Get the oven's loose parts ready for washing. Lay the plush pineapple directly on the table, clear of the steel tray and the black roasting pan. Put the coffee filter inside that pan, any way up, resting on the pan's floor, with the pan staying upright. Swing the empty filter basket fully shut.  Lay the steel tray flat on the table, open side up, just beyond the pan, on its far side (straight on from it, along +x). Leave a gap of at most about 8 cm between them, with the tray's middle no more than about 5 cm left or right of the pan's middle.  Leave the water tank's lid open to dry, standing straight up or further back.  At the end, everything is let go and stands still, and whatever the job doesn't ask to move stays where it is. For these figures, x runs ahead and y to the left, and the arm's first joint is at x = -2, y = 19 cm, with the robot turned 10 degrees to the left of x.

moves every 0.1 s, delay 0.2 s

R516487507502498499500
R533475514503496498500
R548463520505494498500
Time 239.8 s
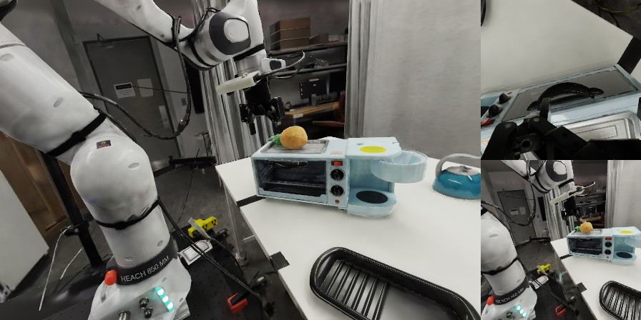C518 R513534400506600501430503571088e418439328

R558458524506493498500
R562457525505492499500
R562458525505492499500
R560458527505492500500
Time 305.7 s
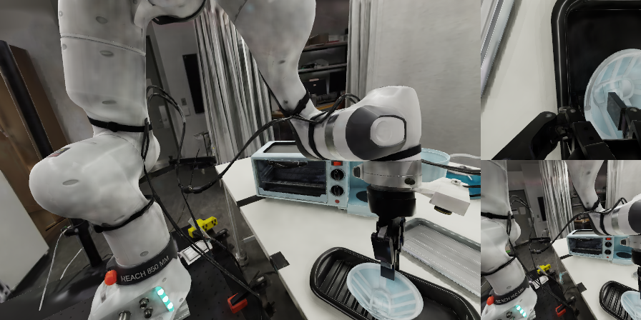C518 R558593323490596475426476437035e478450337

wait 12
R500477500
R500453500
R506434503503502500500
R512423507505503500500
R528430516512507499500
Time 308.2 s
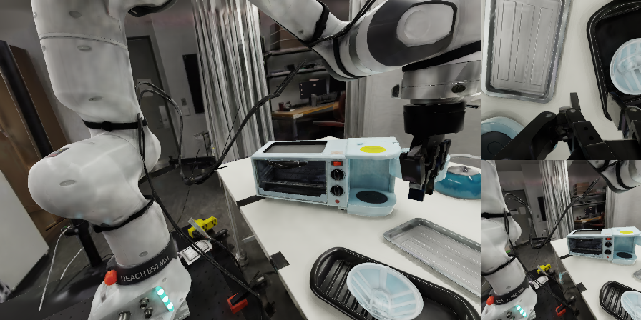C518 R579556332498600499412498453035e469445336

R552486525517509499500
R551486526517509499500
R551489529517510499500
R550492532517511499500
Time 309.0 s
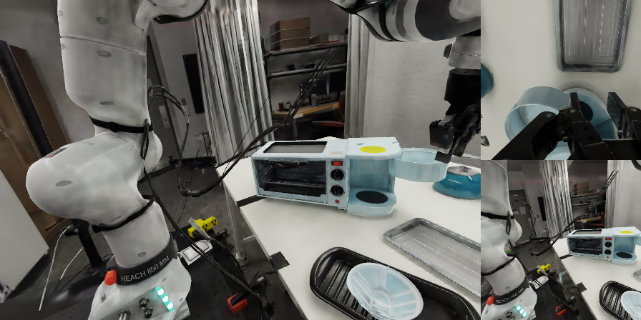C518 R602546347508597524404515474035e481452335

R539503530513508498500
R536504526512507498500
R533504523511506498500
R531504521510506498500
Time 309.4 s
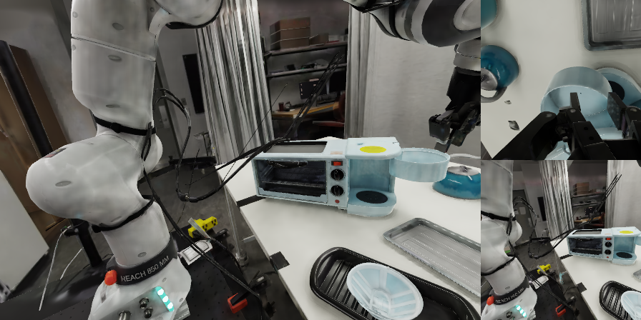C518 R611545356513593533403519484035e486455335

R529504519509505498500
R526504517508504498500
R524505515508503499500
R522505514507503499500
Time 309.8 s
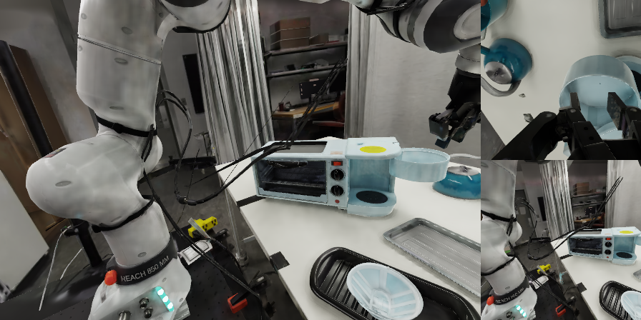C518 R615545360516591538403521490035e488458336

R521505513507503499500
R521505512507503498500
R520504513507503498500
R518505510506502499500
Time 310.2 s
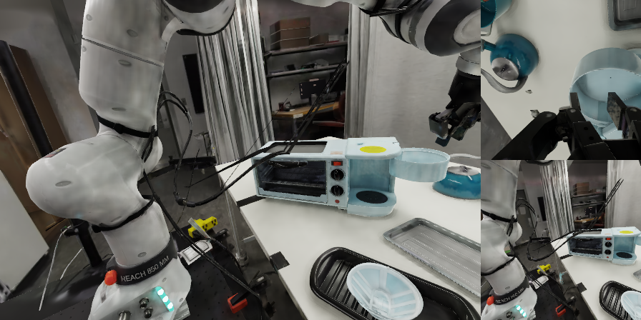C518 R618545363517590540403522493035e490459336

R516505508505501499500
R515505506504501499500
R514505506504501499500
R513505505504501499500
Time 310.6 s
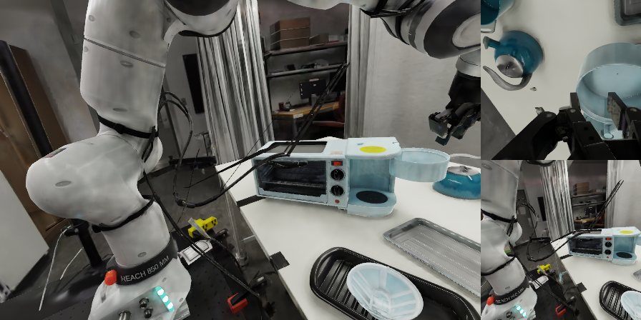C518 R619545364518589541403523494035e491460336

R513505505504501499500
R511505504504500500500
R508504503
R505502502
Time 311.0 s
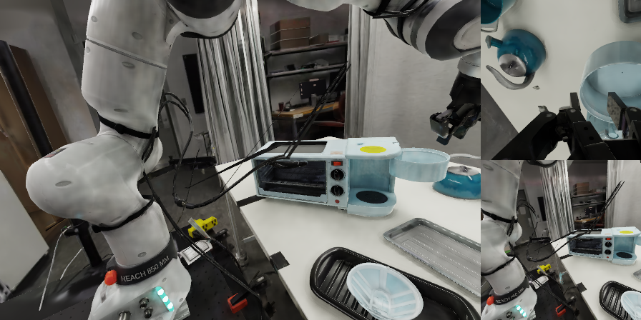C518 R621546365519588543403523496035e492461336

hold
R498498500
R496497499
R495498499
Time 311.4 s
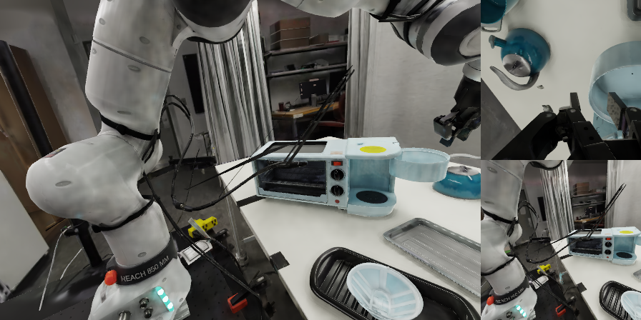C518 R624547366520587544403523497035e494463335

R495498499
R496499498
R496499499
R497498499
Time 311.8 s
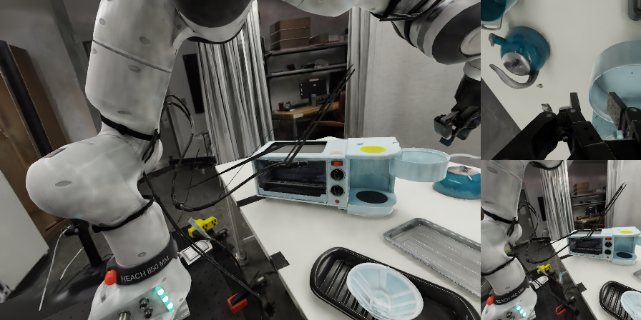C518 R623547366519587545403523496035e494463335

R497498500
R497498500
R498499500
R498499500
R498500500
R498501499
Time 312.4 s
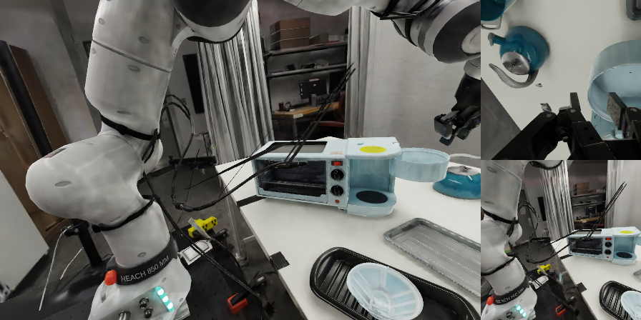C518 R623546366519587545403523496035e494463335

R498501499
R498501499
R507505509499500500465
R516509519499500500465
R525514528499501500469
R534519532499501500477
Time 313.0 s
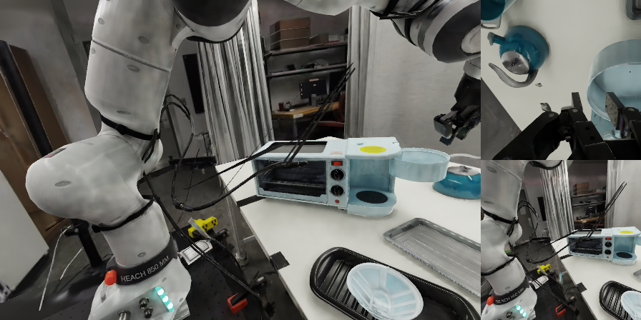C518 R623546367518587545403523495022e495464336

R532531525499502499486
R527542515498502499495
R511541495497502499500
R498534482497502499500
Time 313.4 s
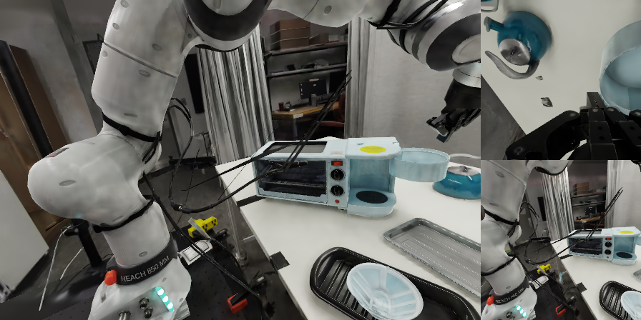C518 R627551375517587547403522495000e498467338

R484521474497501500500
R472511470498499501500
R474503477
R466498482498498503500
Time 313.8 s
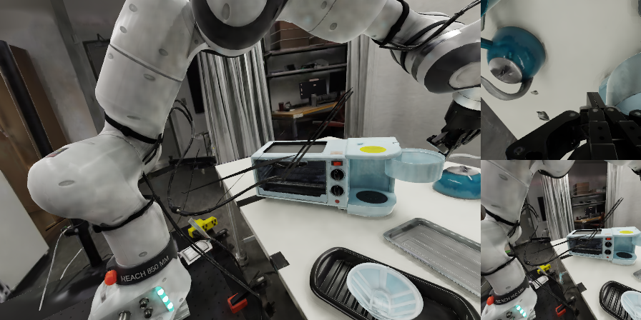C518 R624561370516588545402520495000e498468337

R459497487498496506500
R463498493498496507500
R459498496497495508500
R456499498496495509500
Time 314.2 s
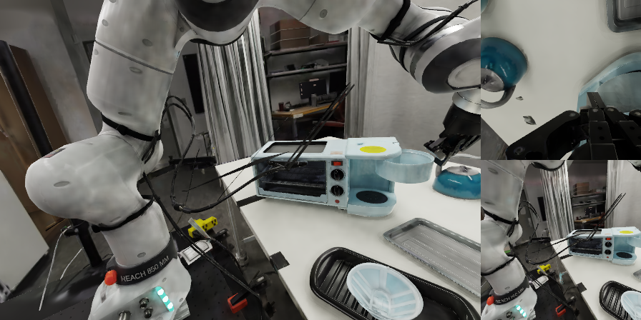C518 R614560365511588545401515493000e494463335

R464501498496495508500
R465501501495496507500
R469501503495496506500
R474502503495497505500
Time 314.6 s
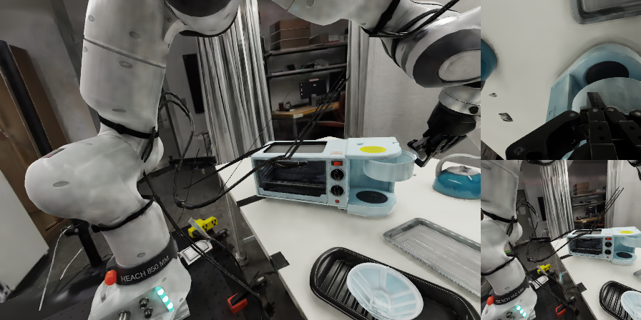C518 R603559367501589546401507488000e490459335

R477502505495498504500
R480502505495498504500
R482501504495499503500
R487501502495499503500
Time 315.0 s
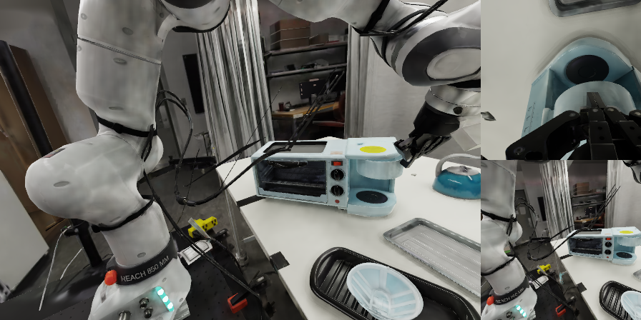C518 R597560369496589546401503485000e488457335

R490501502495500502500
R492501502495500501500
R493501502496501501500
R493501503496501500500
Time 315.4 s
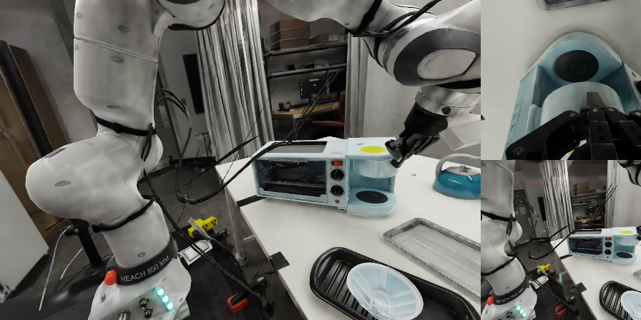C518 R593560371493589545401501484000e486455336

R494501503496501500500
R495500504496501500500
R498500502496501499500
R500501502496501499500
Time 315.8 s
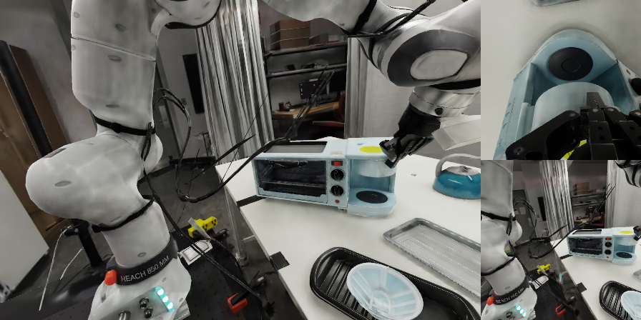C518 R590560372492589545401500483000e485455336

R501501503496501499500
R502501503496501499500
R503501503496501499500
R503501503496501499500
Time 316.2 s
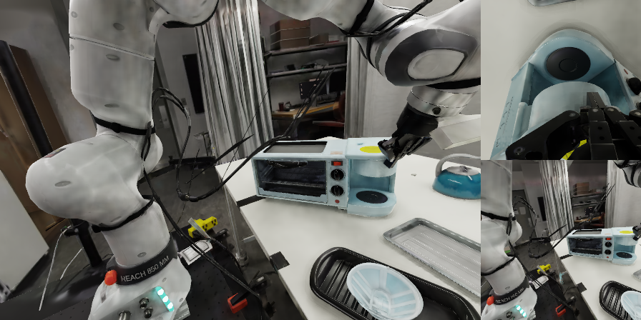C518 R589559372492589545401500483000e484454337

R503501503497501499500
R503501503
R503501503
R502501503
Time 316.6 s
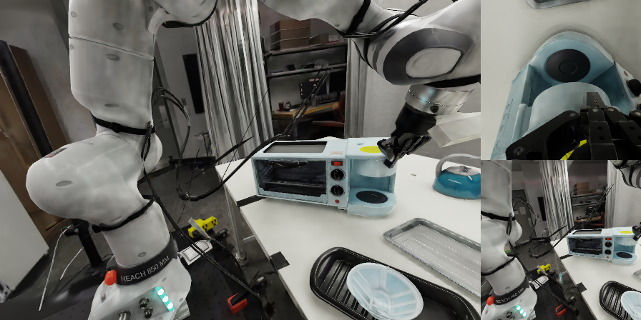C518 R589559372493590542401500484000e484454337

R502501503
R502501503
R502501503
R509499495
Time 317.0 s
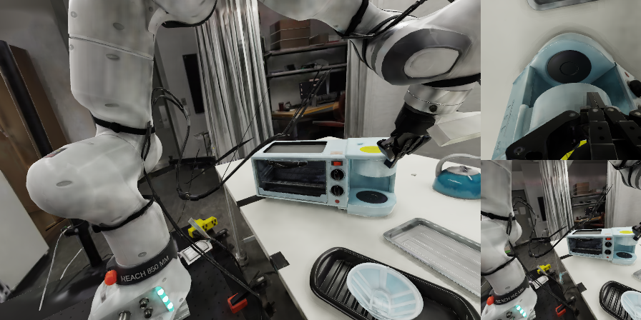C518 R590559372494591541401500484000e484454337

R517498486501501499500
R529494482501502497500
R540491477502503495500
R549489483503502493500
R553489491504501490500
R548491497504500491500
R542494505505492490500
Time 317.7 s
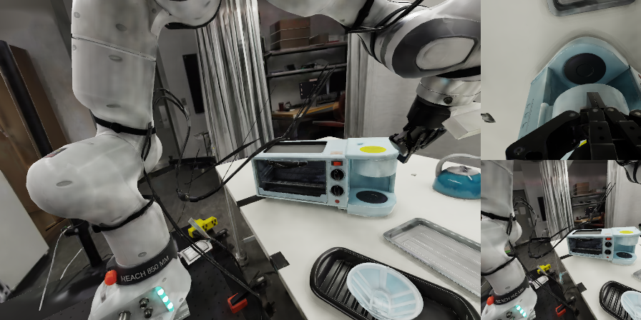C518 R598556369500591541401506486000e485455337

R537496510507485489500
R532499513507479489500
R528501512508476489500
R524502511508475490500
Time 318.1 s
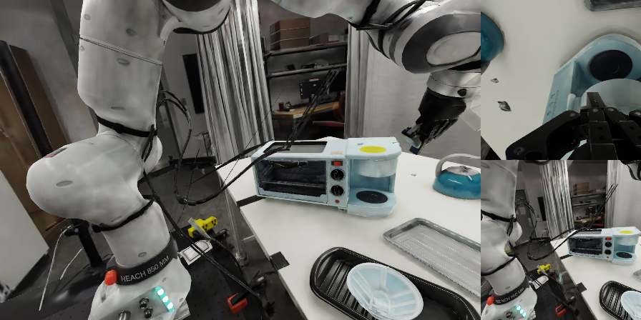C518 R608553374506590544404517477000e490459337

R520502509508474492500
R518501508508474492500
R518501507508474492500
R517501506508473492500
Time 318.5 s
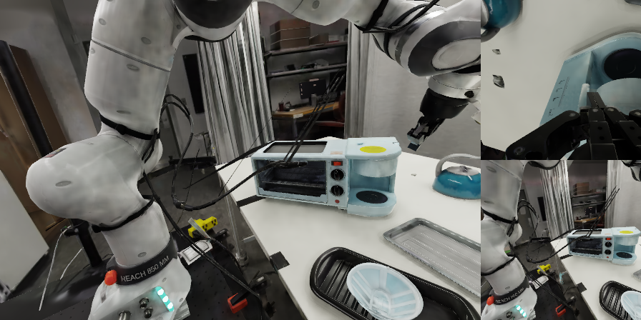C518 R612553380503587548414527456000e495464337

R517502505507473492500
R517502503507474492500
R517503499505477493500
R516503496505480494500
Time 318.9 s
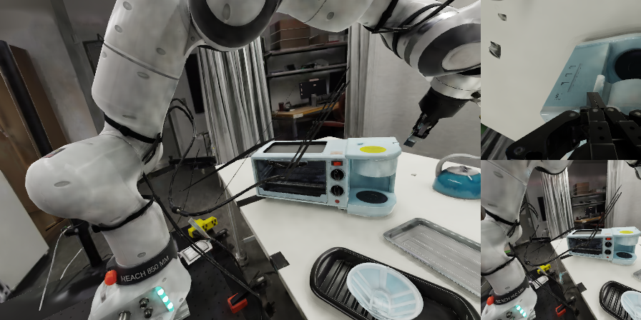C518 R614552387498584553430537438000e499469337

R514503491503486496500
R513504489503488496500
R511504489503488496500
R510503491503486496500
